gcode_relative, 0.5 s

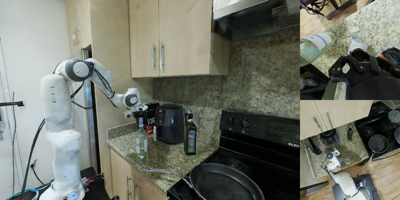R 523 110 157, 12 -5 -99, 39 92 0, 55. Camera -39 -740 550, 61 78 -14, 79 -62 -2

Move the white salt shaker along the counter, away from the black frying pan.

G91 G1 X0.6 Y-0.2 Z-4.7 A0.0 B0.2 C-0.2 S80.3
